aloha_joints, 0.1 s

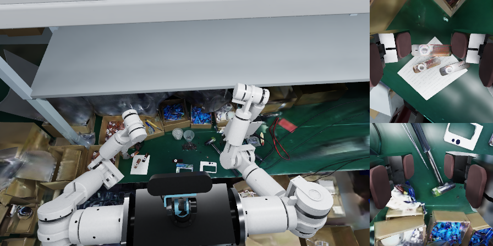R joints 157 -114 -72 -86 149 -148 -20, 413 -268 138, -2 18 -98, -10 98 18, 57. L joints -128 -95 143 -109 -27 141 -106, 450 297 59, 5 20 -98, 61 -78 -13, 57. Camera -101 -11 1277, 52 -2 -86, -6 -100 -2
[-2.232, -1.654, 2.489, -1.911, -0.468, 2.467, -1.841, 0.55, 2.740, -1.996, -1.252, -1.503, 2.599, -2.577, -0.348, 0.57]

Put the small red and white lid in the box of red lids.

[-2.326, -1.620, 2.526, -1.895, -0.628, 2.462, -1.696, 0.55, 2.740, -1.996, -1.252, -1.503, 2.599, -2.577, -0.348, 0.57]
